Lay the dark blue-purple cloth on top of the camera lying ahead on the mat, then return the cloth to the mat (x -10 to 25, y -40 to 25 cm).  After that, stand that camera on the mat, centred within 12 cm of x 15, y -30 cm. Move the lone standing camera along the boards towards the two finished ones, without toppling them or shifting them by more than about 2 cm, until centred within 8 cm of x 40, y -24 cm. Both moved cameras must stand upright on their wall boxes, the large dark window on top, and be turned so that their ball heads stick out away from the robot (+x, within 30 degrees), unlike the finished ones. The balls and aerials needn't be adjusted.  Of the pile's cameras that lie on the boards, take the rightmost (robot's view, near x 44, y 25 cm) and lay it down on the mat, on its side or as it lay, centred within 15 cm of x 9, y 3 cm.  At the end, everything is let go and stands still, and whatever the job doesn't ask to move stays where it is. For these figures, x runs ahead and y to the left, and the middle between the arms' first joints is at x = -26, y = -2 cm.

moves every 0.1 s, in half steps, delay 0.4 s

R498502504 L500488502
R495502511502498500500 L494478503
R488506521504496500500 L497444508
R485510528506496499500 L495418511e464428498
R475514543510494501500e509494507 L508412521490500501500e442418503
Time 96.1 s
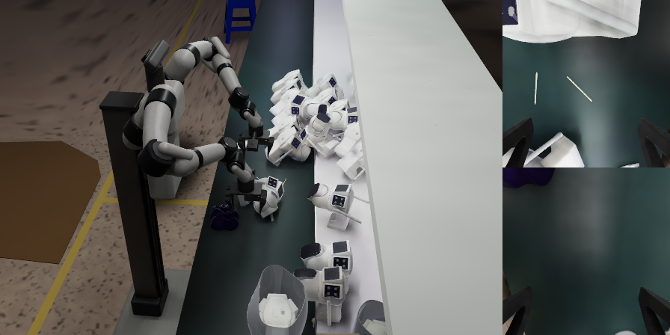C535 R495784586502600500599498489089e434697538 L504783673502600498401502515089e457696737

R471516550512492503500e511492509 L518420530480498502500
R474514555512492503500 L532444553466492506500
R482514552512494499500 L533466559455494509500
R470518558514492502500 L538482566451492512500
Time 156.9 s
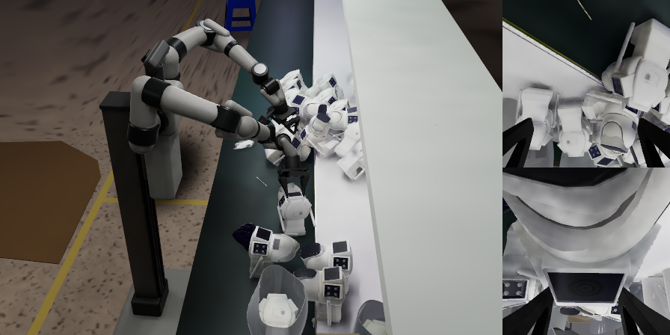C535 R538783605508579439599500514055e479696590 L535760686529594520445499584089e455679731

R500500500500500500508
R496504500
R496504500
R496504500
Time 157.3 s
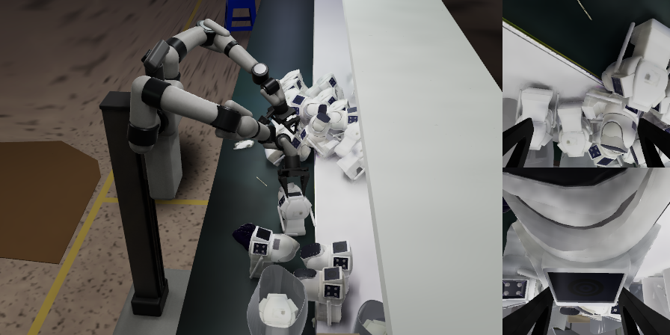C535 R538782605509579439599499514062e479696590 L535760686529594520445499584089e455679731

R498500500
R498494500
R498492500510500501500
R498490498518502502500
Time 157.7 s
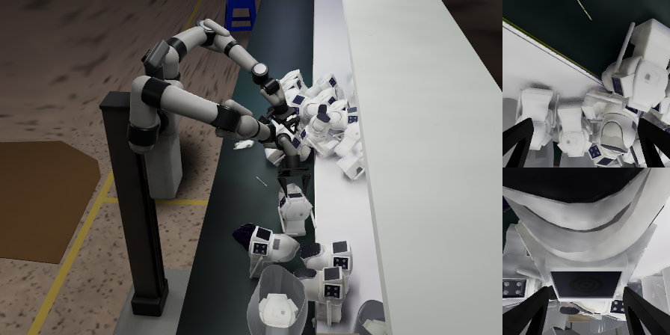C535 R538783605509579439599499513062e479696590 L535760686529594520445499584089e455679731

R497496494535506506509e483486438
R497502488549506507509e474496414
R498502484553506506505
R494508481551504508500
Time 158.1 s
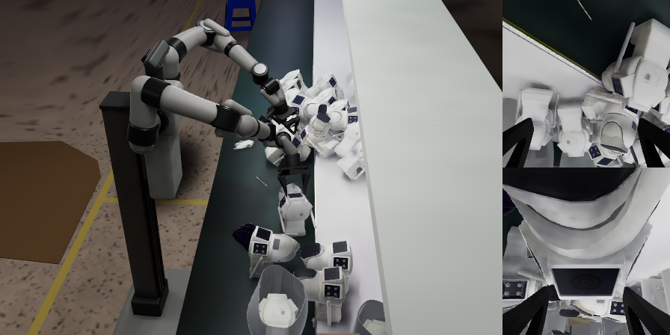C535 R538781607509583445599499513062e478695586 L535760686529594520445499584089e455679731

R492512485553502508500
R493508489553500508500
R492508487539502506500
R492508487527502503500
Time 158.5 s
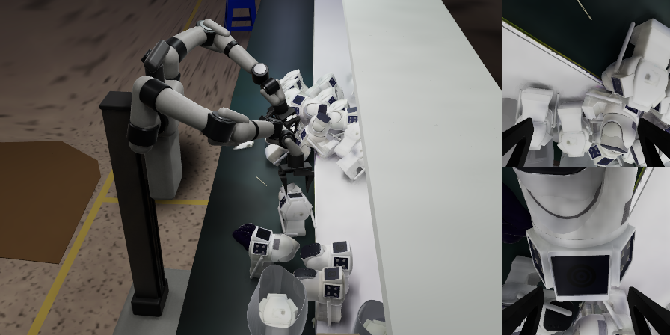C535 R539781606504598478599498510071e473695571 L535760686529594520445499584089e455679731

R492506499514498502500
R494500503
R496498504
R496498504
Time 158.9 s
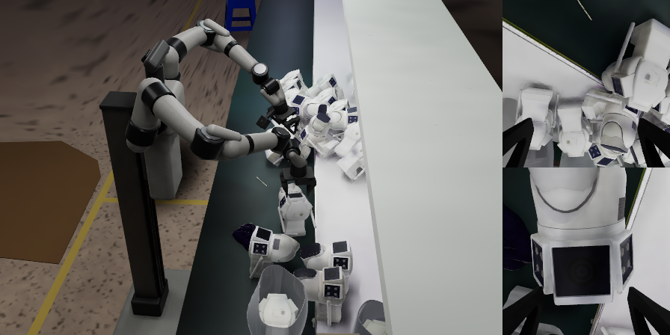C535 R538782604500600507600499509071e467699559 L535760686529594520445499584089e455679731

R496498502
R496498502
hold
hold
hold
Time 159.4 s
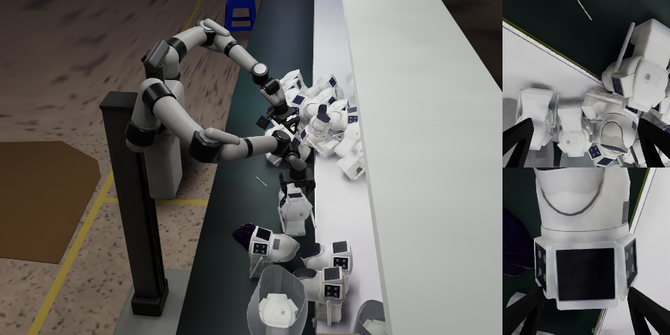C535 R538782605500600509600499510071e466700558 L535760686529594520445499584089e455679731

hold
R500500500502500502500
R500502500506500501500
R502502498514498502500
R499504494521498504500
R501506490529498505500
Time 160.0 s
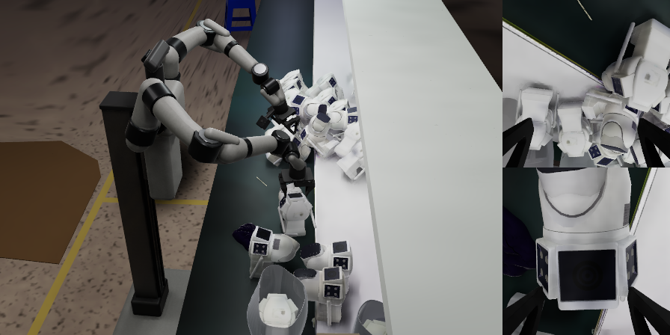C535 R538782605500599510599499511071e465700557 L535760686529594520445499584089e455679731

R502510486533498506500
R500514484529500507500
R497514488525500507500
R495514494521500506493
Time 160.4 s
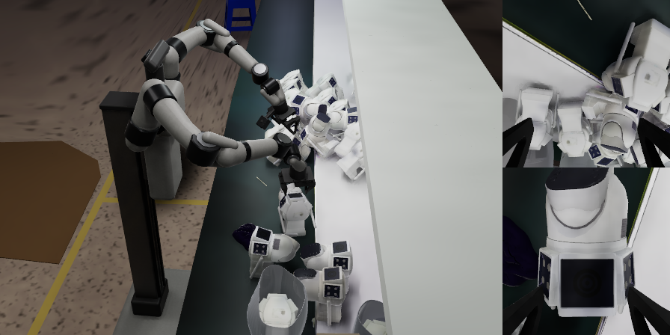C535 R537781607498597523599499514071e464702555 L535760686529594520445499584089e455679731

R499512492515502504493
R499510492508500503494
R499508494506500503500
R499504494
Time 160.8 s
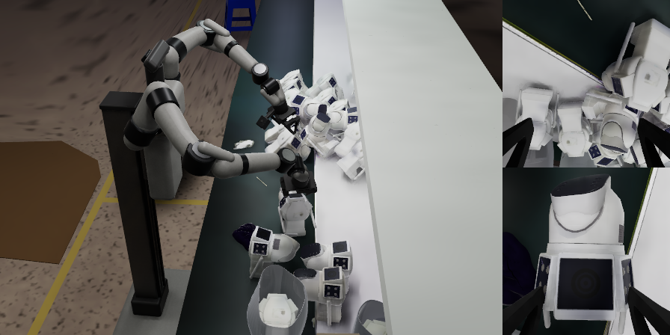C535 R538782607495590544599498516068e461707551 L535760686529594520445499584089e455679731

R499504494
R499504494
R499504494
R500502496
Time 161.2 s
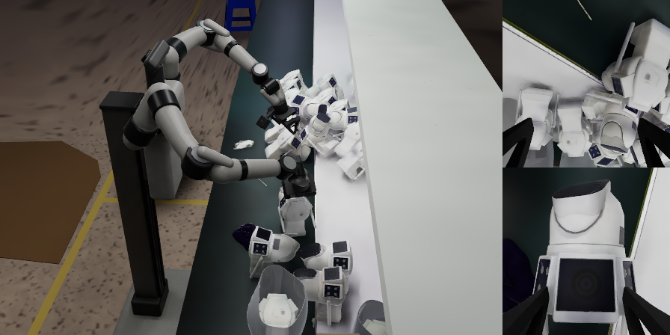C535 R538783606493587549599499516062e461709551 L535760686529594520445499584089e455679731

hold
hold
R500502500500500500460
R500502498500500500460
